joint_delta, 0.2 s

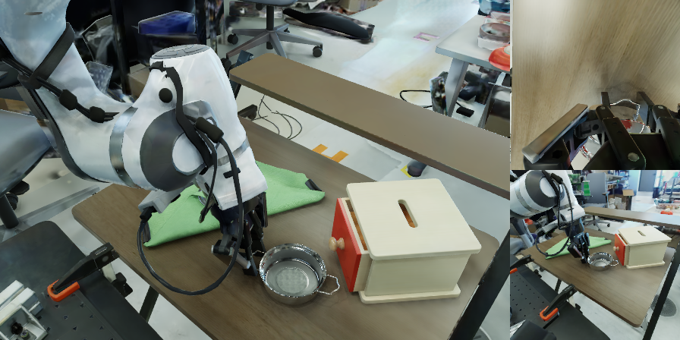R joints 32 34 -27 -136 -6 172 80, 513 -9 21, 11 -24 -97, 91 43 0, 37. Camera 217 -325 557, 53 56 -63, 73 -69 0

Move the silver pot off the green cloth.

R529440448430486509492463
